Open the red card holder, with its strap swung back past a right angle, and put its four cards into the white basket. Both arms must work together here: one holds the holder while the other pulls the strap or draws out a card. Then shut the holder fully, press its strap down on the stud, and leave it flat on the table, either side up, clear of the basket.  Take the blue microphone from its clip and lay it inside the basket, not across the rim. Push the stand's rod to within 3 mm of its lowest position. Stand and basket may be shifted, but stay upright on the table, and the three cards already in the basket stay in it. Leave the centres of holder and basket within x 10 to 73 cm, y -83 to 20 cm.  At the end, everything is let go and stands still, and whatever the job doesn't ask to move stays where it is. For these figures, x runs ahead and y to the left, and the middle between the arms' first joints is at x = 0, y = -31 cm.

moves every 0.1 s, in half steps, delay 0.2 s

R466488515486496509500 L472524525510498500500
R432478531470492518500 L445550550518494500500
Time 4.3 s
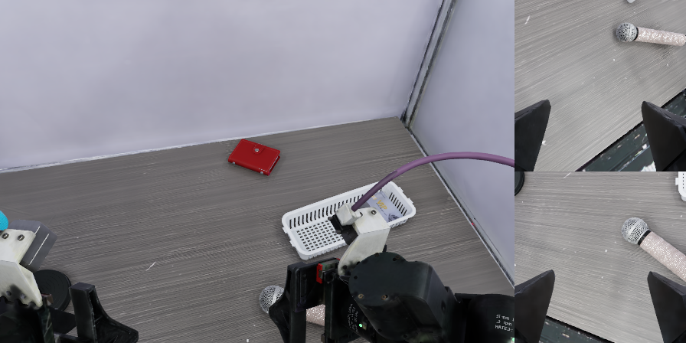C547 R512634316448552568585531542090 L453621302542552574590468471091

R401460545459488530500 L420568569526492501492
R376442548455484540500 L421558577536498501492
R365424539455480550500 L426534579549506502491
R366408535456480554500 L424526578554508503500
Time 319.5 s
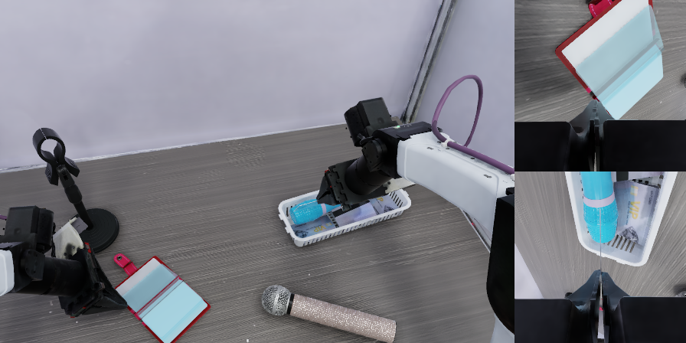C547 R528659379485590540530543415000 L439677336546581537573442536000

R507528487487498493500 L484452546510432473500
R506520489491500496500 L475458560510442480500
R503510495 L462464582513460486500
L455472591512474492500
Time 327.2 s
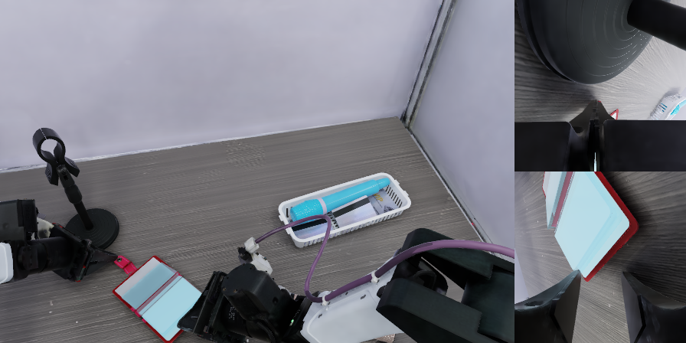C547 R468681327432559544566575500039 L425683363535572560537431562000

R497500505 L514540470484500499500
R497500505 L514540470484502499500
R497498505 L514540470484502499500
R497498505 L514540470484502499500
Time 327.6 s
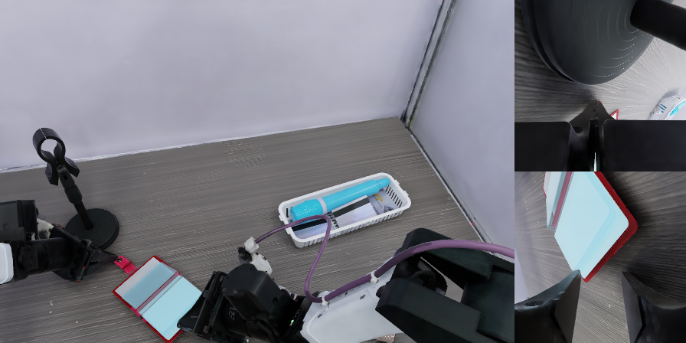C547 R468681327432559544566575501039 L425683363535572560537431562000

R497500504 L514540470484502499500
L514540470484502499500
L514540470484502499500
L514540470484502499500
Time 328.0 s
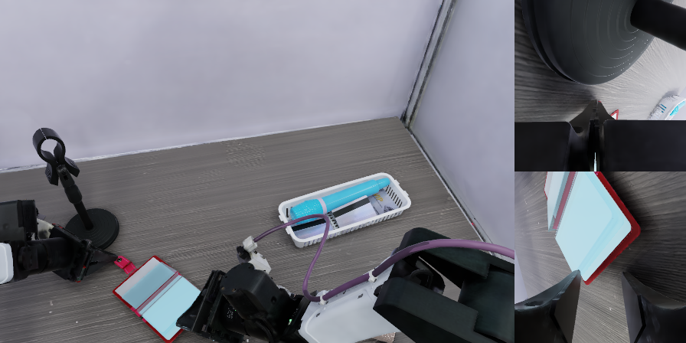C547 R468681328432559544566575502039 L425683363535572560537431563000

L514540470484502499500
R495502503 L514540470484502499500
R490504508 L514540470484502499500
R485504513 L514540470484502499500
R482504517 L514540470484502499500
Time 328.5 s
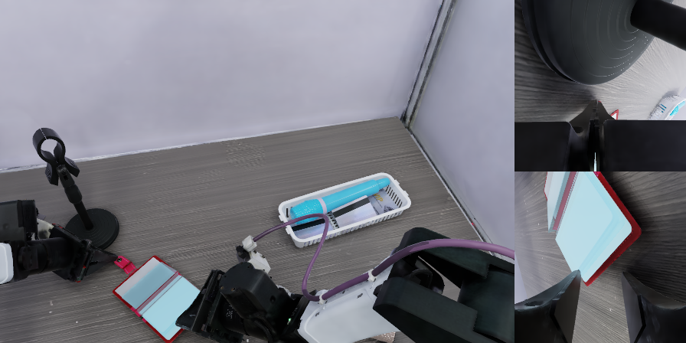C547 R467681328433559544566575501039 L425683363535572560537431563000

R482506517 L514540470484502499500
R484504519 L514540470484502499500
R484504519 L512540470484502499500
R481504525 L512538470484502499500
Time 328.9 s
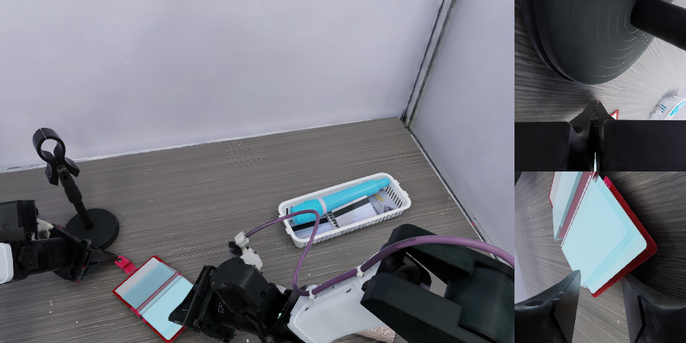C547 R464681330433559545566575502039 L425683363535572560537431563000

R481504523 L511526478490502500500
R488504520 L510514482492502498500
R492502517 L512496482493504496500
R497504514 L513476484495506495500
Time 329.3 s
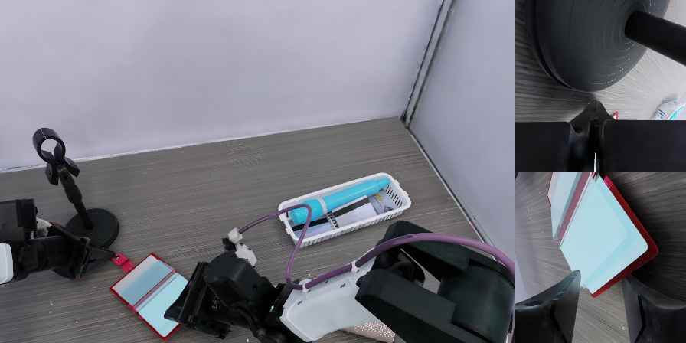C547 R462681331433560543567574502039 L424683365531572562537431562000

R497504514 L521468468490508498500
R497504514 L527460450486510499500
R497504514 L538460424481516504500
R497504514 L553466401475520503500
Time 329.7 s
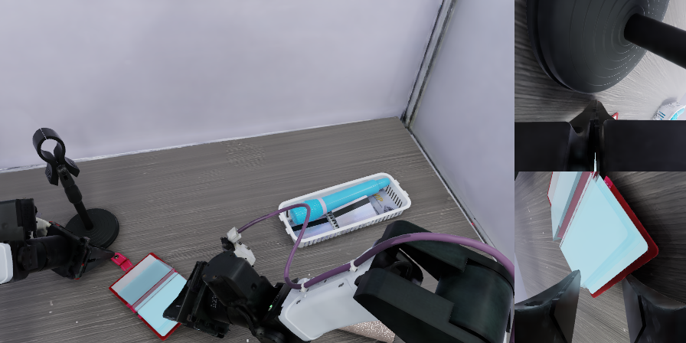C547 R462681331433560543567574502039 L423683364530573561537432563000

R497504514 L558478408478522499500
R500504512 L555496411476520499500
R505504507 L530496433485514503500
R505504507 L518488451491510504500
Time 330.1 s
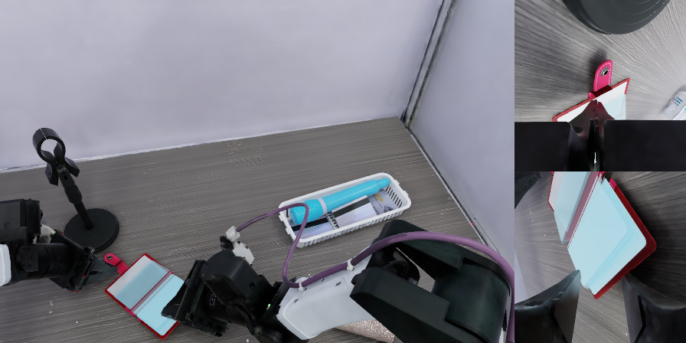C547 R461681332433559544567574502039 L429681353531580551543440568000

R504504503 L510488471499508504500
R504504501 L506494491504506503500
R502504498 L506498493504506501500
R503504496 L506502493504504501500
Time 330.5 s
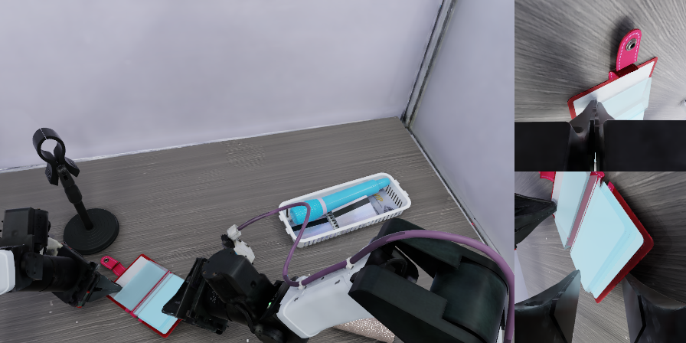C547 R461681333432559545566575502039 L431683346532584543546446571000

R503504496 L504508491502504502500
R503504496 L504510489
R503504496 L503514484498504502500
R503504496 L502518480495504503500
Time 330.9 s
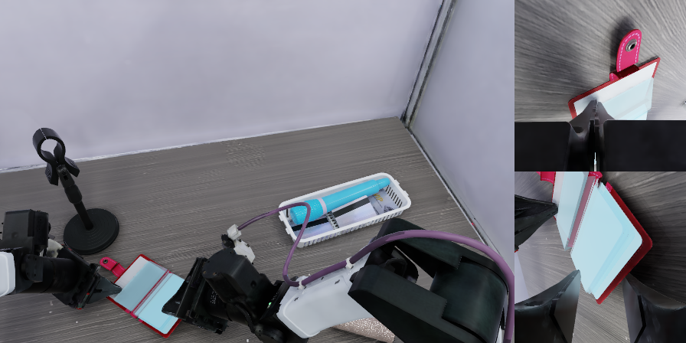C547 R461680333432559545566575502039 L431684346532584544546446570000

R503504496 L503522478491504504500
R503504496 L501526474489502504500
R503504496 L502528472489504504500
R503504496 L502528472489504504500
R503504496 L502528472489504504500
R503504496 L502528472489504504500
R502504498 L502528472489504504500
R502504498 L502526472489504504500
R502504498 L502528472489504504500
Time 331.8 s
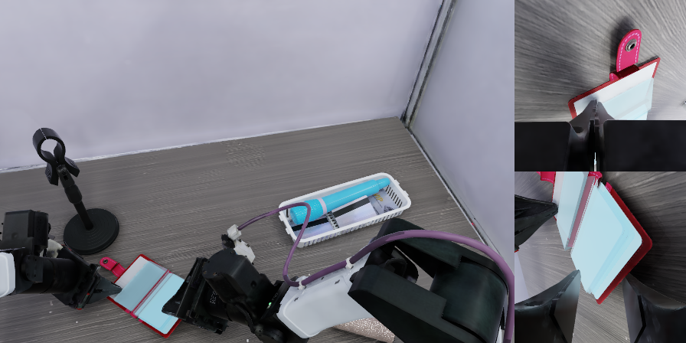C547 R461680333432559545566575502039 L431684346532584544546446570000

R502504498 L502528472489504504500
R502504498 L502526472489504504500
R502504498 L502528472489504504500
R502504498 L502528472489504504500
R502504498 L502528472489504504500
R502504498 L502528472489504504500
R502504498 L502526472489504504500
R502504498 L502526472489504504500
R502504498 L502528472489504504500
R502502498 L502528472489504504500
R502504498 L502528472489504504500
R502502498 L502528472489504504500
R502502498 L502528472489504504500
R502504498 L502528472489504504500
R502504498 L502528472489504504500
L502528472489504504500
R502502498 L502528472489504504500
R502502498 L502528472489504504500
R502504498 L502528472489504504500
R495500503500490498500 L502528472489504504500
R488498510498480498500 L502526472489504504500
R481488514498480500507 L502528472489504504500
R474480517498482500507 L502528472489504504500
R470468518498490502517 L502528472489504504500
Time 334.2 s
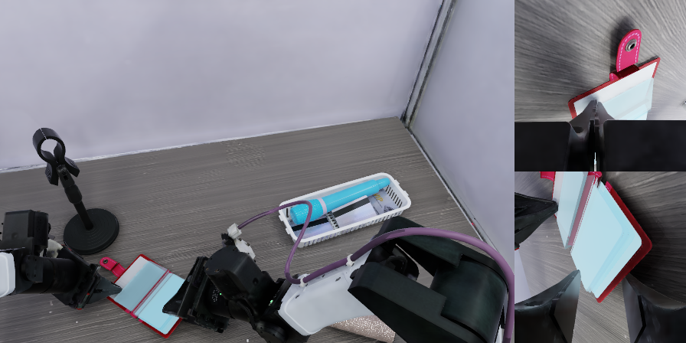C547 R461681334430559541565576502040 L431684346532584544546446570000

R468460518497498504512 L502526472489504504500
R463450521496504507519 L502528472489504504500
R462444527494508509512 L502528472489504504500
R456436534489514514513 L502528472489504504500
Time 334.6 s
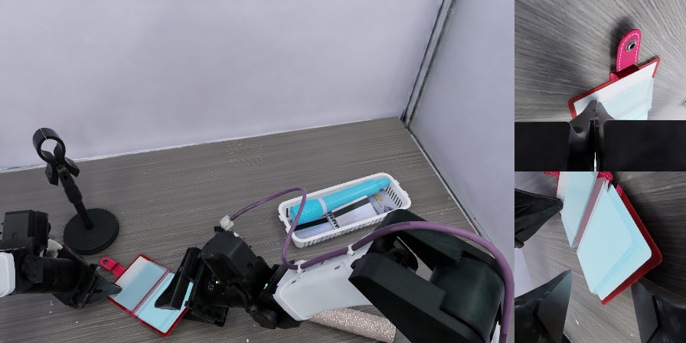C547 R459679334429562535566575502057 L431684346532584544546446570000

R455430540486518518506 L502528472489504504500
R447420546483524525506 L502528472489504504500
R442412551481526531500 L502528472489504504500
R433404556485526534500 L502528472489504504500
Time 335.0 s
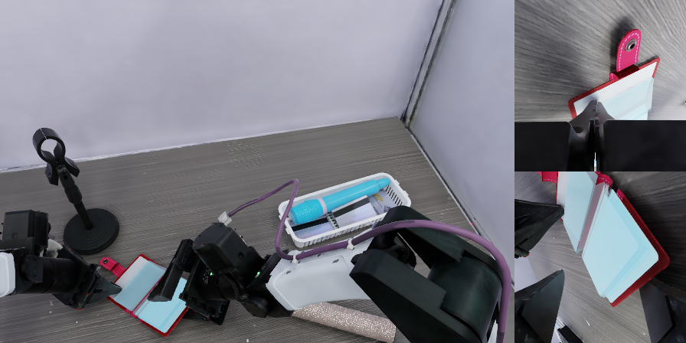C547 R458678336433566533568573491071 L431684346532584544546446570000

R427398558489522534500 L502528472489504504500
R420396559495516534500 L503524474489502502500
R416398558502510531500 L503520478491502502500
R421406553506506528500 L497504483496500501500
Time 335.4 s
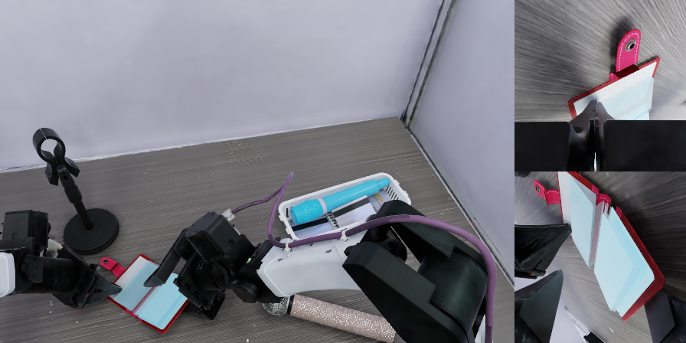C547 R455677340435569532564572474073 L431684346532584544546446570000

R427414546509504524500 L495488487500500500500
R437422538509502524500 L483472474
R442422535511502525500 L472456459502498498500
R442422533513502527493 L468450469513496495514
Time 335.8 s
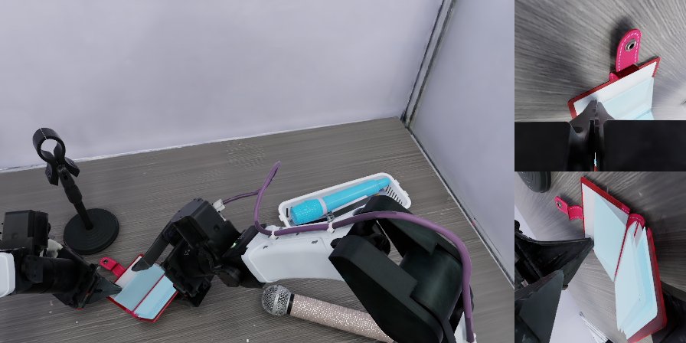C547 R449675345435569533562572470073 L431684346531584544546446570000

R444420533515502528493 L463444490525492487510
R446426532515500528481 L468446524541490480521
R446432532515500528485 L474450548552488476511
R448434532517500528476 L475446560559486473520
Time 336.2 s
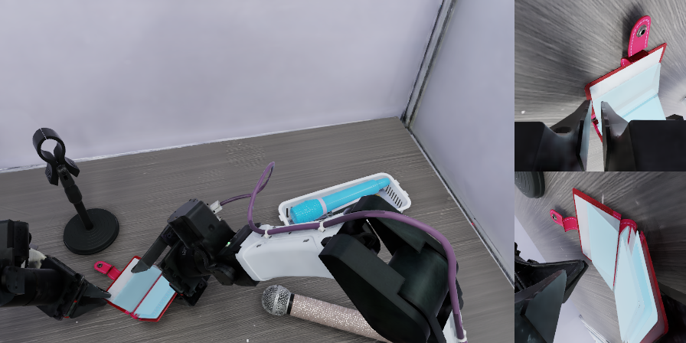C547 R448678346436570532563571468065 L427681340531583546543444571013

R446434532516500530485 L475438572565484473513
R448434532518500532478 L473434578567484473520
R451438531518500532487 L472438578567484473513
R455444529516500530479 L480452567556488477513
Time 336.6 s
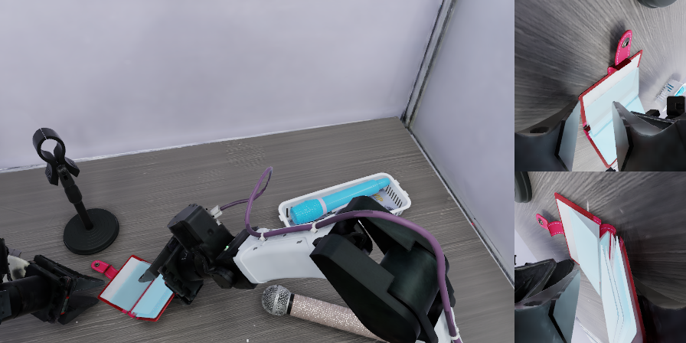C547 R448682346437571531563570468038 L423680344534569564530428562035

R462452525515500528487 L483458560549490482505
R465458521515502528482 L490468549539496490500
R465462519515502526490 L496482538528498494500
R468470516514500523484 L499488526521500496500
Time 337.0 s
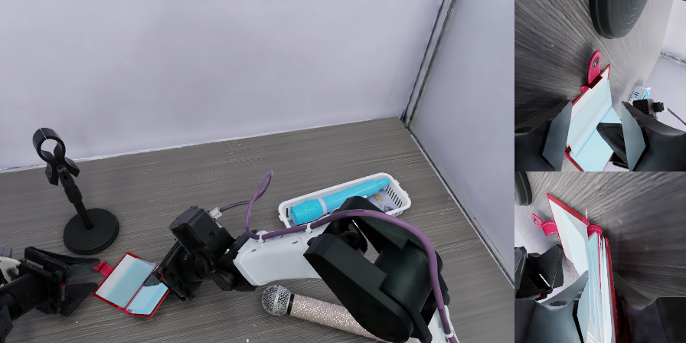C547 R447683347435569532561572468016 L420678352535551578517414548050

R470478514512500521485 L498494518515500499500
R475488513509500516485 L498496512510500500500
R480496510508502512489 L496496507508500500500
R487508505503502505489 L497496505
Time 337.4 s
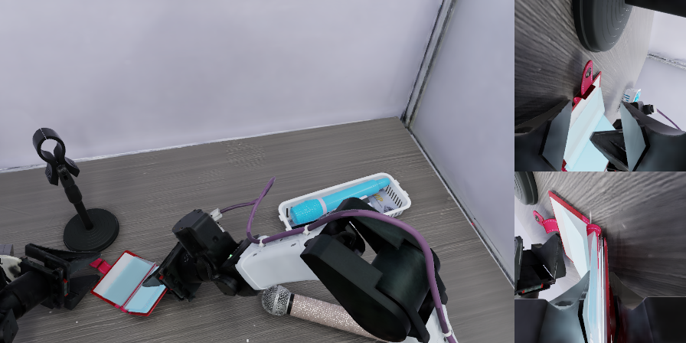C547 R446684347432565533558576470012 L420678355535544583515410541050

R494520501500502500488 L497496504
R500528498499502496490 L498496502
R503536495497502493490 L498496502
R506542493496502491490
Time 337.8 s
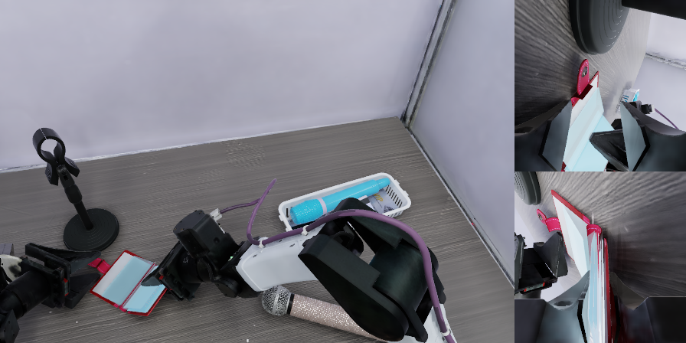C547 R446684348431564534557577471012 L420678356535543583515410540050

R506542493496502491490
R508548491494502489490
R512554490495502487490
R515558489493502486490
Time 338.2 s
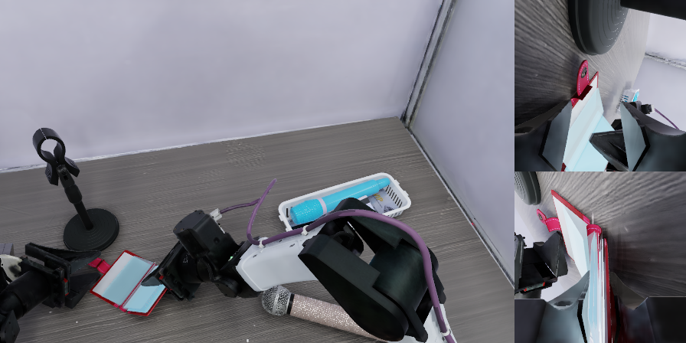C547 R446684348431564534557577471012 L420678356535542584515409539050

R517564489491502484490
R517566487492502482490
R517566487492502482490
R517566487492502482490
R517566487492502482490
R517566487492502482490
R517566487492502482490
R517566487492502482490
R517566487492502482490
R517566487492502482490
R512552490495502487490 L497482495500500500487
R508538491496502489490 L496466491500500500487
R506526493497502493490 L498460481491500504480
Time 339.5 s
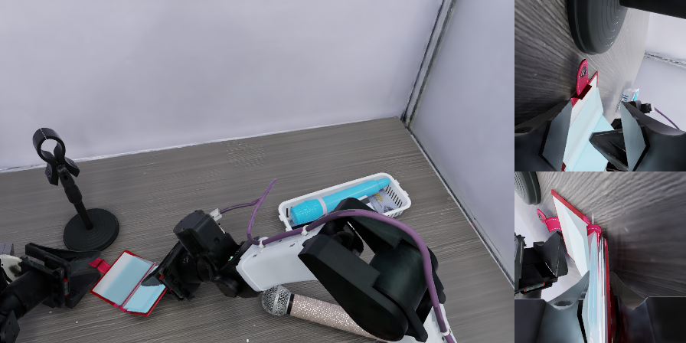C547 R446684348431564534557577471012 L420678356536542584515409539048

R501514496499500496490 L499454473484498509489
R501508496 L506468462468498516484
R498500498500500498490 L514494454455496521490
L520520445440494524485
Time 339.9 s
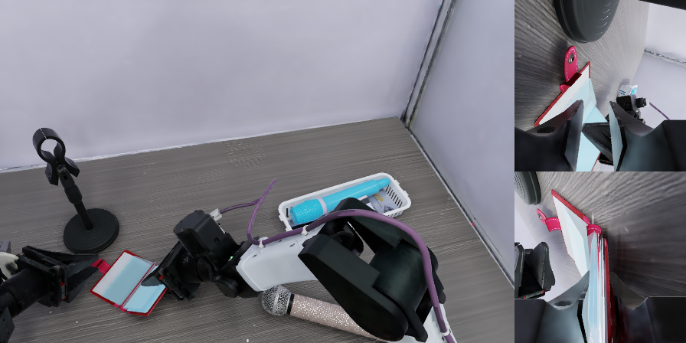C547 R446684348431564534557577471012 L420673354536544582516410541026

R498498498 L524528442433494527491
R505498495 L520526441432494531485
R510498492 L513522435432492533491
R517498487 L503514447450492526500
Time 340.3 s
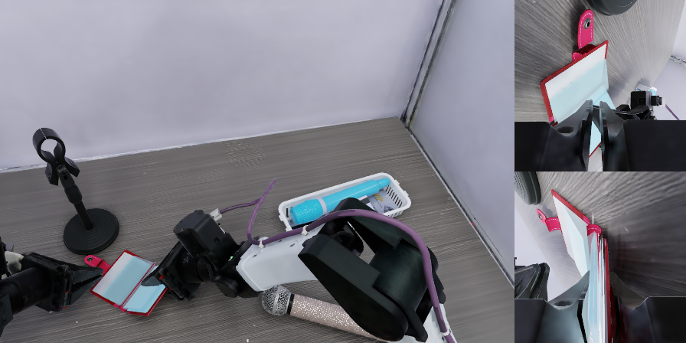C547 R446684348431564534557577471012 L425674347531565570522424561007

R524498485 L494508460465494519500
R528496483 L485502472481494514500
R532496482 L488492487490496510500
R526496485497500493490 L488484498496498509500
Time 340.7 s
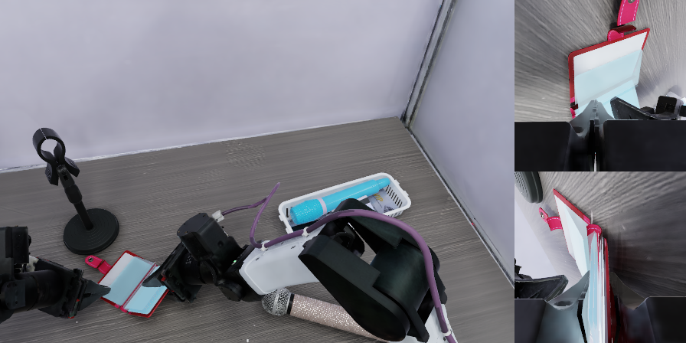C547 R447684347429562534555579472012 L428677341524581553527442577000

R519496490497500493490 L489480502498498508500
R514496493497500493490 L491480504501500506500
R512496492 L495484505
R512496492499500494490 L498494500
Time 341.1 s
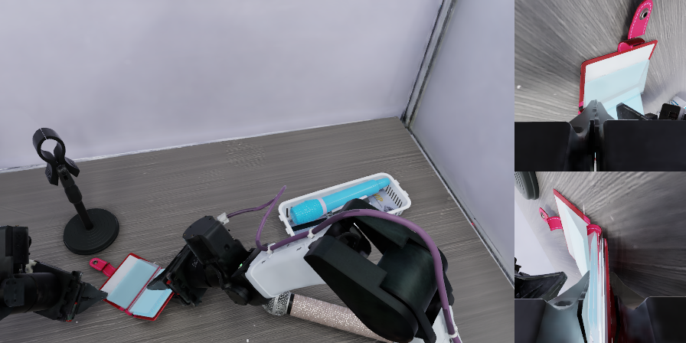C547 R449684346429562535555579471012 L427677340521583551527445579000

R512496492
R511496494 L500504498
R507496495
R502496498
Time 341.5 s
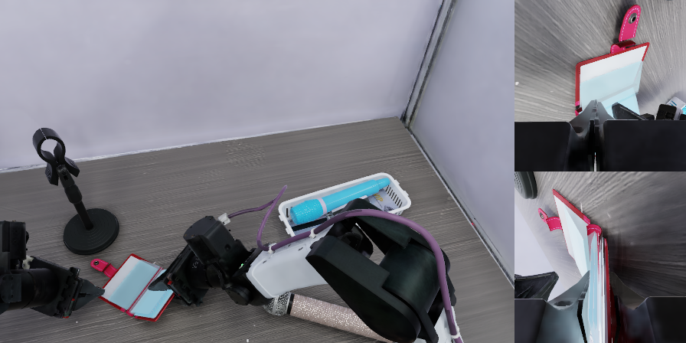C547 R450684345430563534556578471012 L426675340520584551528445579000

hold
R498496502
R498496502
R498496502
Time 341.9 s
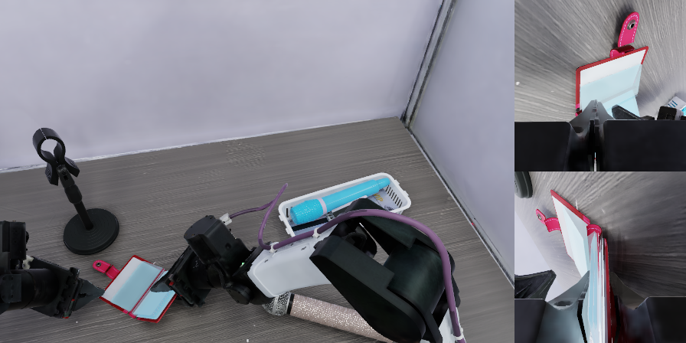C547 R451684345431565534557576470012 L426675340520584551528445579000

R498496502
R498498502
L502524511500504500500
L504544519500508500500
L503552517500508500500
L503550513
L502534502500504500500
L501530494498502502500
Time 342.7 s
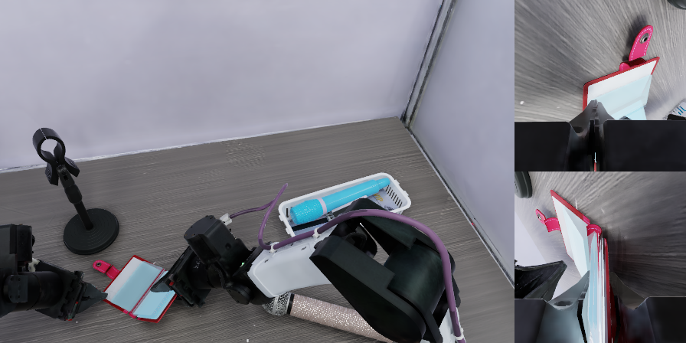C547 R451684345432565534558576470012 L426681341520585549530447579000

L501538478489500502500
L501548464481500502500
R498496502502496502504 L501544464484500501500
R498494502501494504500 L503538466485500501500
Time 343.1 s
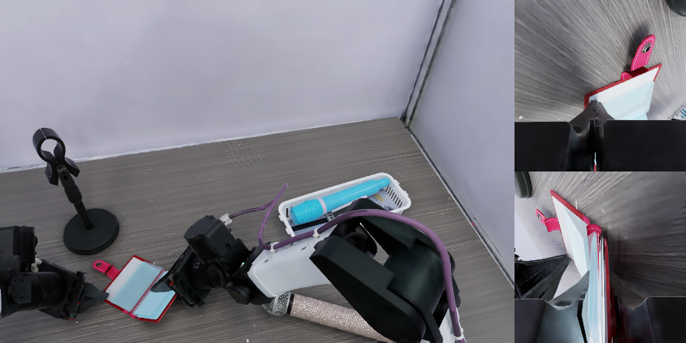C547 R451684345432565534558576470012 L426683342520585549531447579000

R498492500505488507514 L503536466486500499500
R496488497506482511505 L503536466486500499500
R497480495505480513515 L503536466486500499500
R499478494503480513508 L505536468486500499500
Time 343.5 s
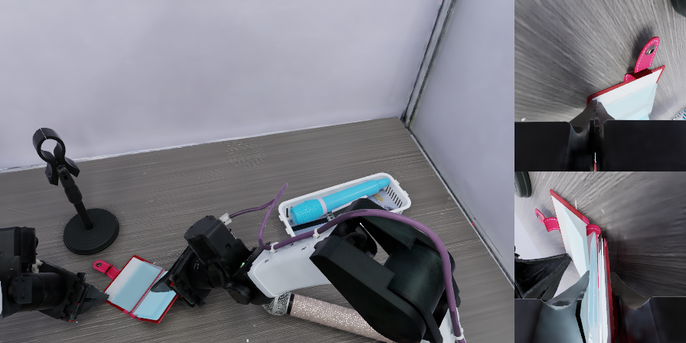C547 R451683345431564533558577472017 L426684342520585549531447579000

R501466494502484511522 L505534468486500499500
R506462491500488508515 L505534468486500499500
R506454489498492508523 L503534468486500499500
R504452489498494508514 L503534468486500499500
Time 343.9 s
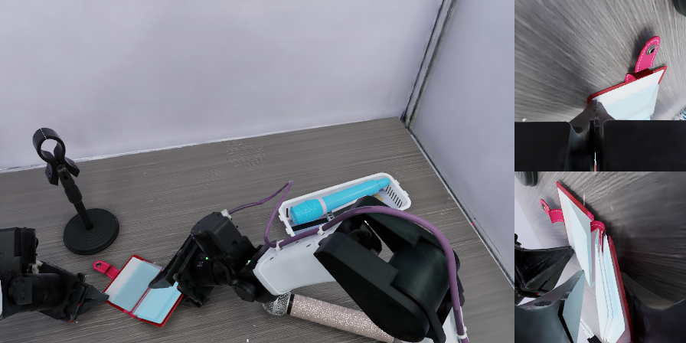C547 R452682344427562530557579478036 L426684342520585549531447579000

R497444493498494510522 L503534468486500499500
R492440498500496512513 L505534468486500499500
R481430504501496515513 L505534468486500499500
R473426511501496515505 L505534468486500499500
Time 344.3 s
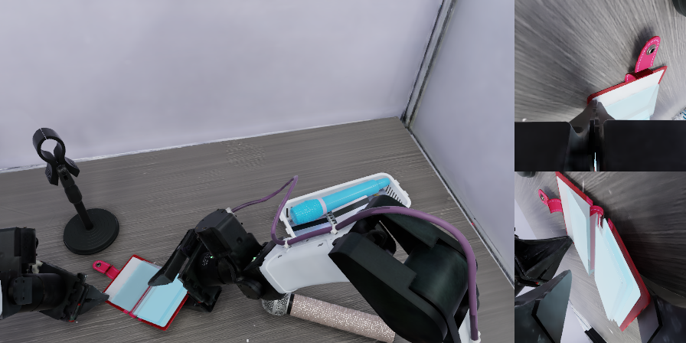C547 R455679342428564528560577478061 L426684342520585549531447579000

R459416518503498517508 L503534468486500499500
R448406526504498519505 L503534468486500499500
R436400532506498522506 L503534468486500499500
R427396536509498526500 L505534468486500499500
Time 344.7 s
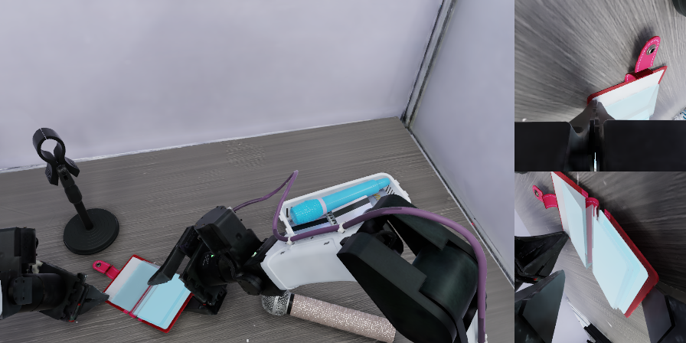C547 R456679341431568526563574476071 L426684342520585549531447579000

R420400541511498527500 L505534468486500499500
R418410542509498526500 L503534468485500501500
R420428541507498524500 L503534468485500501500
R424442533505498524500 L503534468485500501500
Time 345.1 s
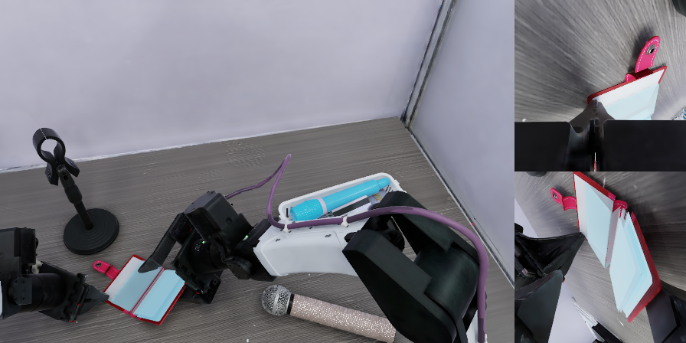C547 R452672344431568526563574476075 L426684342520585549531447579000

R433448527505498524500 L503534468485500501500
R436448523505498524500 L503534468485500501500
R436444523507498526500 L503534468485500501500
R434440525509498526500 L503534468485500501500
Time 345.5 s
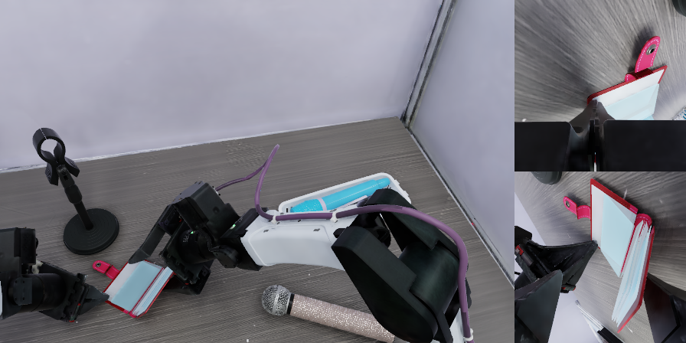C547 R448672347432568526564573476075 L426684342520585549531447579000

R433440527508498528500 L503534468485500501500
R431440526508498528500 L503534468485500501500
R433440527508498528500 L503534468485500501500
R438440524508500528500 L503534468485500501500
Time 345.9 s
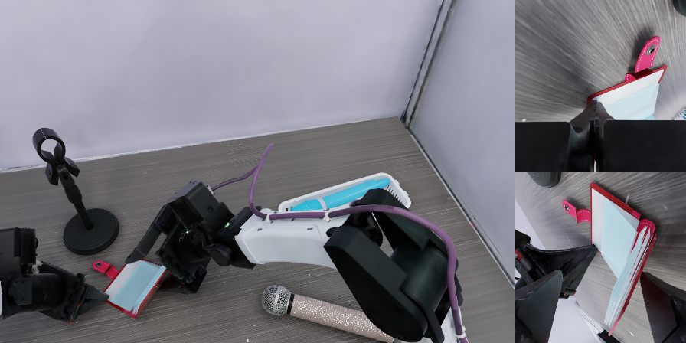C547 R447673348432569526565572476075 L426684342520585549531447579000

R442438523508500528500 L503534468485500501500
R445436519508500528500 L503534468485500501500
R445436519508498528500 L503534468485500501500
R445436519508498528500 L503534468485500501500
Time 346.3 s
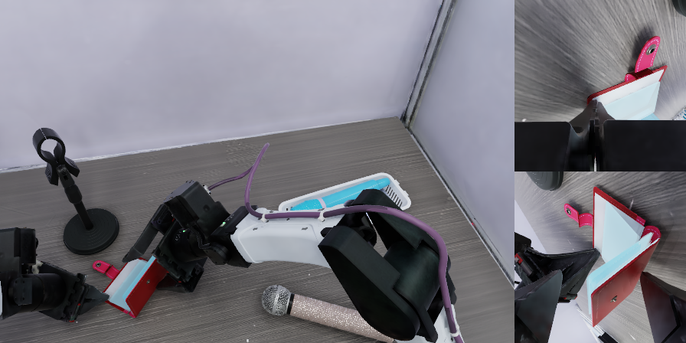C547 R445674349433569526565572476075 L426684342520585549531447579000

R445436519506498528500 L503534468485500501500
R449438520508498528500 L503534468485500501500
R456446515507498526500 L503534468485500501500
R463452511507498524500 L505534466484500501500
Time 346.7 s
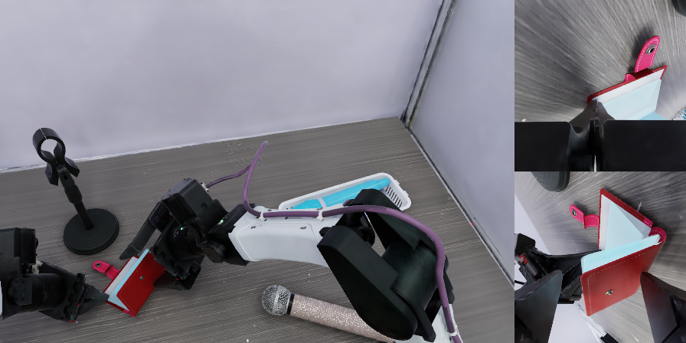C547 R444672350432568527564573476075 L426684342520585549531447579000

R463454511508498522500 L505534466484500501500
R465454509508498522500 L503534466484500501500
R472464506507498518500 L503534466484500501500
R481474502505498513500 L505534466484500499500
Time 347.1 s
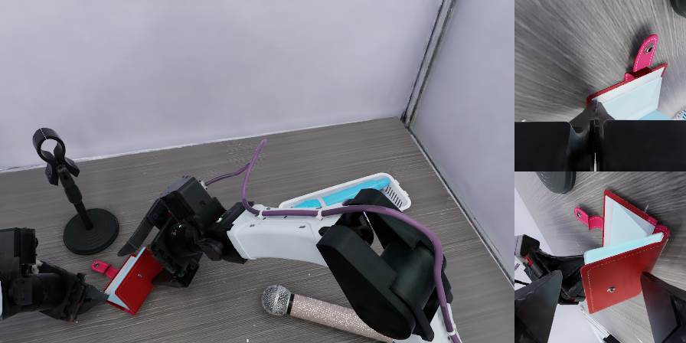C547 R443671351431568527563574476076 L426684342520584550531446578000

R490484500504498509500 L505534466484500499500
R496492497503498505500 L505534466484500499500
R501492494 L504528470486500499500
R506492491 L503524476488500500500
R508482489504498511500 L503508486494500501500
R511474486507496516500 L503494496498500500500
R509464486507496518500 L497480504500500498500
R506448489508496520500 L494466511503500496500
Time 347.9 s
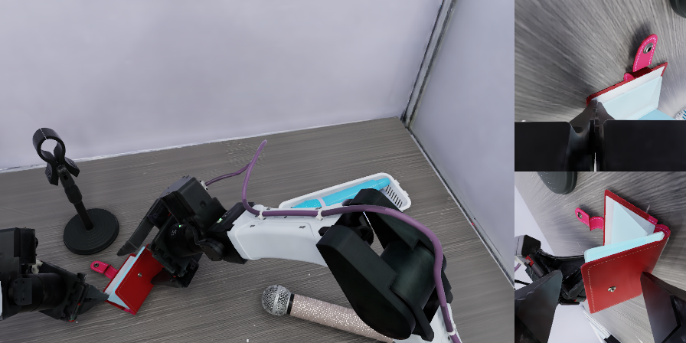C547 R443672350431567527562574476076 L425684342520584550531446578000

R498426498510498520500 L493478513
R495420503510498519500 L495492515
R497430504509498514500 L494502511502500498500
R500444502506498511500 L494510509500500498500
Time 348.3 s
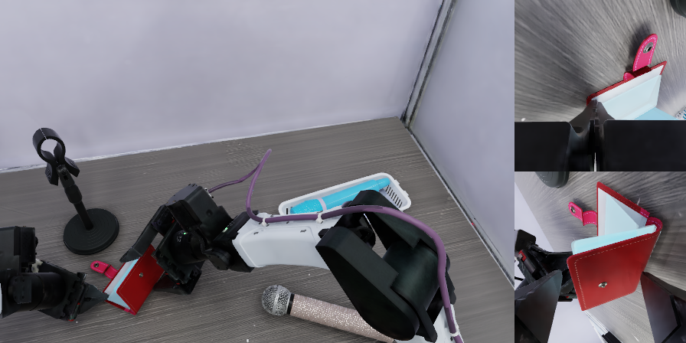C547 R444672349428565526560576476076 L425683342520585549531447579000

R502450502506498509500 L492518498496500499500
R500450502506498509500 L492526490490498500500
R494452507506500509500 L494526489490498500500
R488452510506500509500 L494524491491498502500
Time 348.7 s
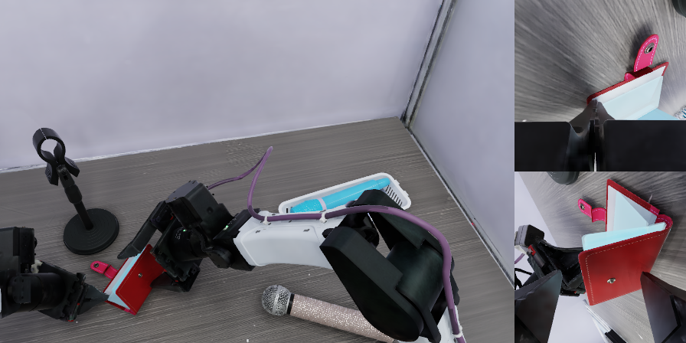C547 R443671348427564526559577477076 L425684342521585549531447579000

R481456512506500509500 L494524491491498502500
R476460515506500509500 L494524489491498502500
R479474514505500507500 L494524491491498502500
R481492510 L494524489489498502500
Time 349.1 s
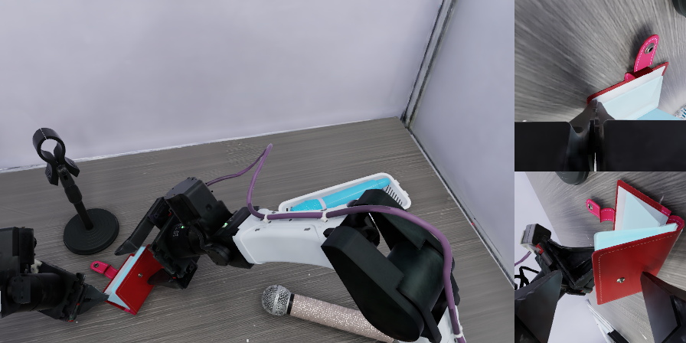C547 R442668350426562527557579478076 L425684342522585549531447579000

R482502508 L494524489489498502500
R480510510 L494524489489498502500
R478514510 L494526489489498502500
R480516510 L495526487489498502500
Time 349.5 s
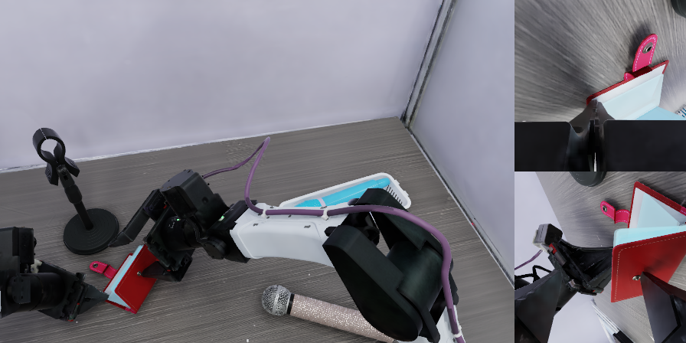C547 R440665351425560528556580478076 L425684342522584549531446579000

R484516507 L497526487489500502500
R489514506 L497524487489500502500
R491514504 L497524485489500502500
R491514504 L497524485489500502500
